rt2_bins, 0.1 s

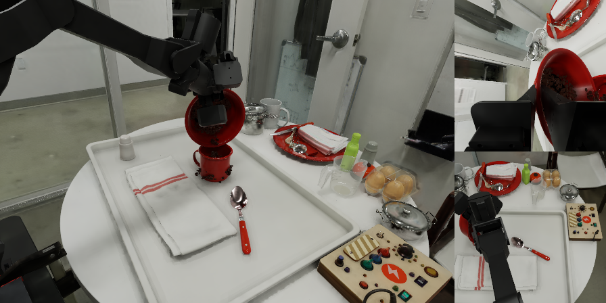R 552 125 241, 80 39 -46, -23 -51 -83, 4. Camera 75 -362 461, 64 59 -50, 70 -71 5

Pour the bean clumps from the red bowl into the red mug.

0 126 124 128 136 125 124 255
